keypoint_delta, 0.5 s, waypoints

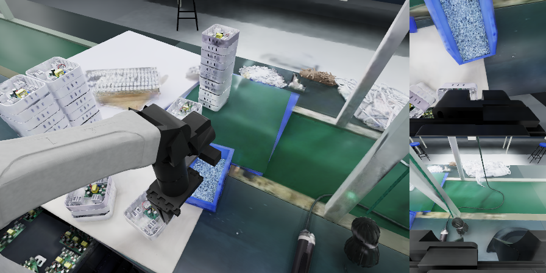R 416 356 76, 33 66 67, 89 1 -45, 74. L -74 488 207, 5 100 3, 81 -2 -59, 2. Camera 585, 1 73 68, 100 -2 0

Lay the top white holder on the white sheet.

R500500500 L531554497492501509496500499
